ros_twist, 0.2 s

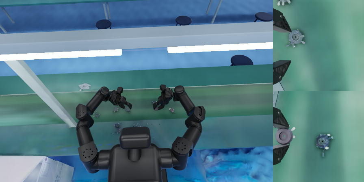R 500 -202 74, 0 32 -95, 2 -95 -32, 41. L 520 71 69, 0 -34 -94, -27 -91 32, 65. Camera -160 -26 1324, 57 0 -82, -3 -100 -3

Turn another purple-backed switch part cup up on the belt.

right_twist: {linear: {x: -0.018, y: 0.096, z: 0.087}, angular: {x: 0.72, y: 0.09, z: -0.18}}
right_gripper: {position: 0.028}
left_twist: {linear: {x: -0.025, y: -0.003, z: 0.088}, angular: {x: -0.71, y: -0.24, z: -0.51}}
left_gripper: {position: 0.066}
